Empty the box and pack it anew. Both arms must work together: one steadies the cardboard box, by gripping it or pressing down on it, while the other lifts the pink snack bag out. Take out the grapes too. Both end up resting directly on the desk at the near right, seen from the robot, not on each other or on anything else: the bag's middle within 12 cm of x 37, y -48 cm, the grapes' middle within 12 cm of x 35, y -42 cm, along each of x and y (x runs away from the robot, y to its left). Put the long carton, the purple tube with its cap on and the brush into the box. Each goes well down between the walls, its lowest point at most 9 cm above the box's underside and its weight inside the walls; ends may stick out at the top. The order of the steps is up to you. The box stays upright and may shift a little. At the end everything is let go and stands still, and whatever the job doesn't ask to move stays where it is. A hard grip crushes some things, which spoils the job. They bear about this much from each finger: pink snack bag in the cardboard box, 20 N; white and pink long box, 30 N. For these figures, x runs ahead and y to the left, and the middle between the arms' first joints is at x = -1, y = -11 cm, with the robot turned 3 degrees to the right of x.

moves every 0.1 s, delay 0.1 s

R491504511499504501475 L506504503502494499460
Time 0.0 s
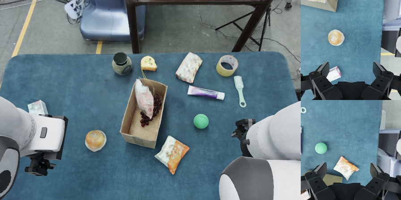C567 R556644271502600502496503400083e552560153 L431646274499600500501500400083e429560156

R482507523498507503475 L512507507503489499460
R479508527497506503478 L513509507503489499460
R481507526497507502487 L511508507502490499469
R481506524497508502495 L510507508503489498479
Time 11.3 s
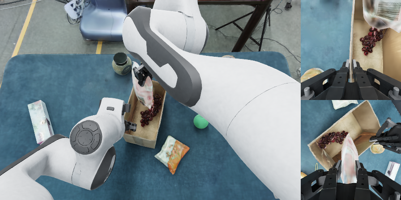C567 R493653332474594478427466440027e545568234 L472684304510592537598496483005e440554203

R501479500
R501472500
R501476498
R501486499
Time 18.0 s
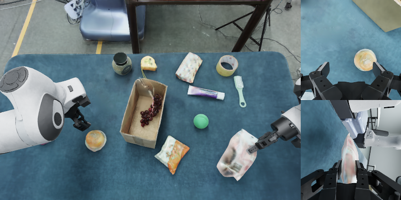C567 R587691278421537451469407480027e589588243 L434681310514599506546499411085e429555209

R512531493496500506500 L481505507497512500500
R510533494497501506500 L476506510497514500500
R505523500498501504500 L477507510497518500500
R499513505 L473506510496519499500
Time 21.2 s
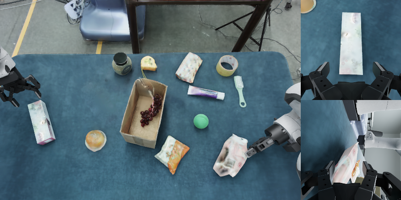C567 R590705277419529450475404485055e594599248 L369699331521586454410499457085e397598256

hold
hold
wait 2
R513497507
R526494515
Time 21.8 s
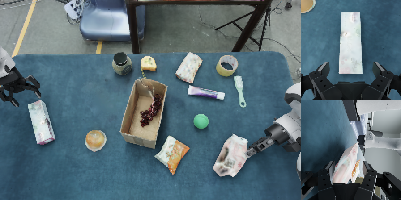C567 R591705277419530450475405485055e595600248 L370699331521586454410499457085e396599256

R522494512
R520494511
R521493513
R520493513
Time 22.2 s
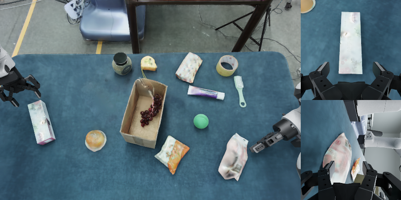C567 R600703283419530450475405485055e598605249 L369699331521586454410499457085e396599256

R517479510
R511468508
R496466514506498498530
R480476514513497496530
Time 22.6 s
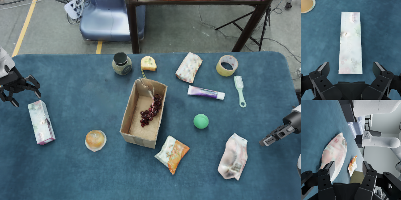C567 R606692289419531450475405481058e598604248 L369699331521586454410499457085e396599256

R463491509515496495527
R461496507514495494519
R474497506510497496510
R475496506510497496500
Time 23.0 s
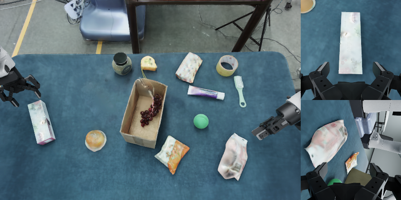C567 R592689292425547452470413461085e589588244 L369699331521586454410499457085e396599256

R472496508513496496500
R472496507511496495500
R470494507510495495500
R473497508512495496500
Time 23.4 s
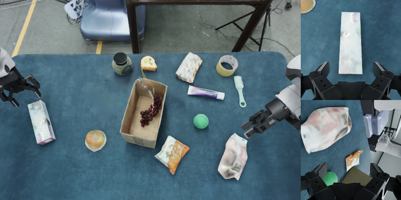C567 R581687295431558456469422446085e581578239 L369699331521586454410499457085e396599256

R476498506510496496500
R472494506510495495500
R471495509511494495500
R474497507509495496500
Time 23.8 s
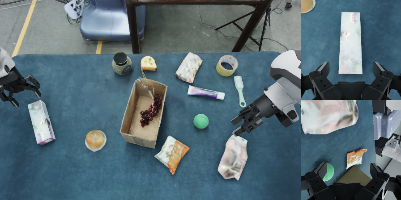C567 R568685299440570461471435429085e573570233 L369699331521586454410499457085e396599256

R472496506509494495500
R473496509511493495500
R475495507509494495500
R472495506509494494500
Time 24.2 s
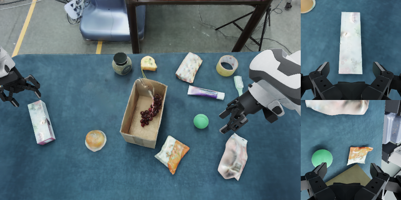C567 R557683303448579466474448419085e566565228 L369699331521586454410499457085e396599256

R474496508510493494500
R475496506509493495500
R472495506508493495500
R475497508509492494500
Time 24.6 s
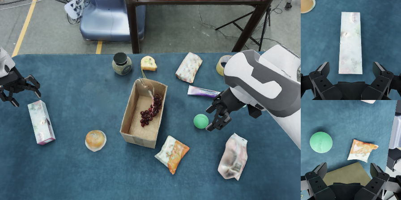C567 R547682305456585471480460411085e561562223 L369699331521586454410499457085e396599256

R477497507507493494500
R472495506507493494500
R474495508508492493500
R477496507507493494500
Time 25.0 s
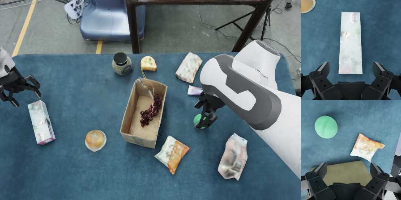C567 R537680309467592478489473405085e556560220 L369699331521586454410499457085e396599256

R473495506507492494500
R475496509508491493500
R477496507506493493500
R473495506505493493500
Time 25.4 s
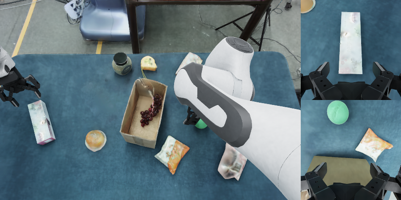C567 R523678312480597484500484401085e552559218 L369699331521586454410499457085e396599256

R475495509507491492500
R476495509506492493500
R472496507505492493500
R476495510505491492500
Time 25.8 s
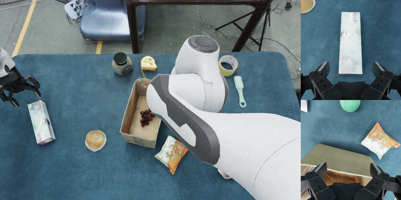C567 R513675315491599492512493401085e548559218 L369699331521586454410499457085e396599256

R477496510505493493500
R473496507504492493500
R479496509504492492500
R477496510504493492500
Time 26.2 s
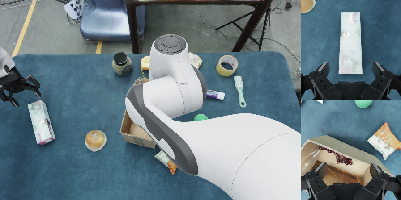C567 R504674318501600498523498403085e546560219 L369699331521586454410499457085e396599256

R486498505502496496500
R493499504501497497500
R494498505501496496500
R486497504501496496500
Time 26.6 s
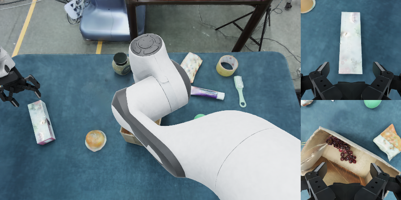C567 R498673320507600501530499405085e543561221 L369699331521586454410499457085e396599256

R487498502501498497500
R495498503501498497500
R496499503501498497500
R493500502500498497500
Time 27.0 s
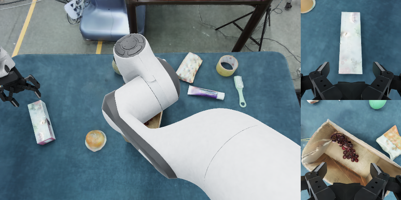C567 R494672321511599504534500406085e542562222 L369699331521586454410499457085e396599256

R493499502500498498500
R495499502501499498500
R497499501
hold
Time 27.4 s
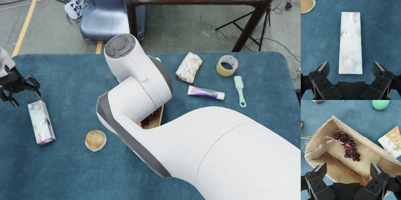C567 R491672322513599505536500407085e541563223 L369699331521586454410499457085e396599256

hold
hold
hold
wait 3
R503508508493499502486
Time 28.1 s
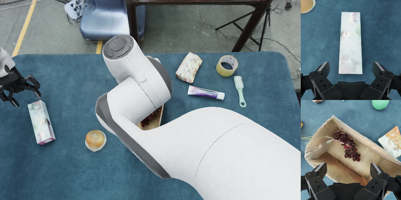C567 R492672322513599505536500407085e540564226 L369699331521586454410499457085e396599256

R506516515486498504486
R508523522484499506490
R507523519486499506500
R501525504492499503500
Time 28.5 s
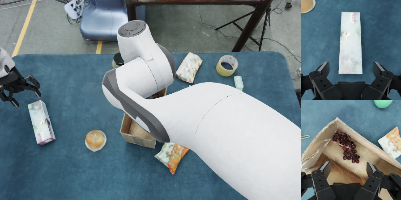C567 R495681328508599485538484409071e540571236 L369699331521586454410499457085e396599256

R500529498
R500525496
R502526496
R503528496
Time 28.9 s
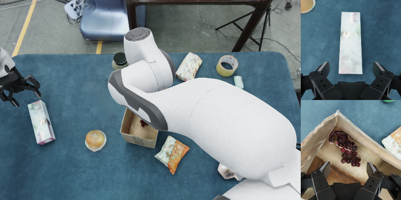C567 R495693326507598483538481409071e540576242 L369699331521586454410499457085e396599256

R502527496
R501527496
R502524497
R502524496
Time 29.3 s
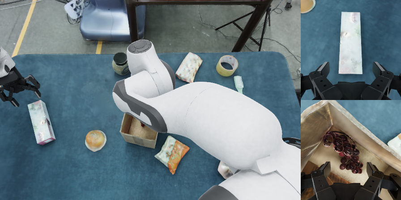C567 R496702324507598483538481409071e539579244 L369699331521586454410499457085e396599256

R501521498
R500513499
R501511499
R501508499501500500460
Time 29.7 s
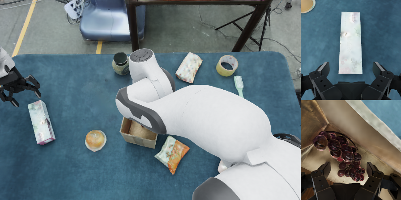C567 R496710323507598483538481409071e539581246 L369699331521586454410499457085e396599256

R501504500501500500460
R500498500501500500460
R500498500500500500460
R500500500500500500460
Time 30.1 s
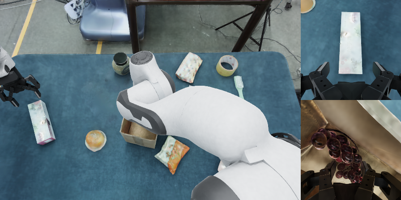C567 R496711324507598483538482409048e539581247 L369699331521586454410499457085e396599256

R500501500500500500460
R500501500500500500460
R500500500500500500460
hold
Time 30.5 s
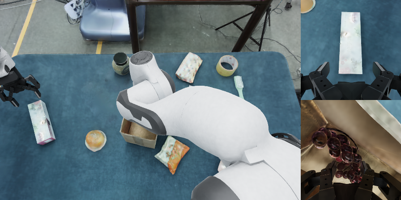C567 R496711323507598483538482409047e539580245 L369699331521586454410499457085e396599256

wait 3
R500484499
R499468498
R498452497
R497449495
R497454496
